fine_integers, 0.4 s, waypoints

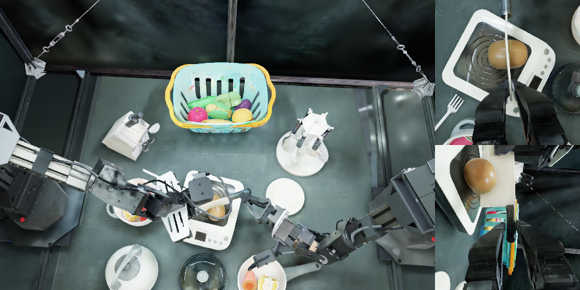R 23 -41 107, 54 84 -7, -6 12 99, 12. L -9 74 80, 16 -48 -86, -94 -33 1, 2. Camera -258 11 1020, 41 2 -91, 5 -100 0
2273,-4127,10659,4482,19638,17674,1247,-870,7370,8032,22615,-15924,5971,181

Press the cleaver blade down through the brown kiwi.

2236,-3977,9486,4481,19752,17580,0,-668,7490,6747,22659,-16033,5969,8
